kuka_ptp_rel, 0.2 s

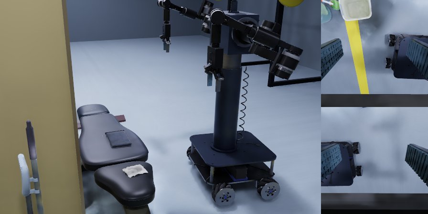R joints 20 -7 -112 96 109 18, 350 -502 405, 1 1 -100, -3 -100 -1, 84. L joints -23 -5 -112 82 -113 158, 347 493 405, -1 -1 -100, 6 -100 1, 84. Torso joints 81. Base. Camera 939 1984 888, -20 -92 -34, -98 21 0

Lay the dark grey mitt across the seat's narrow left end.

SET_base({forward 9.0, left -3.2, turn_left -0.27})
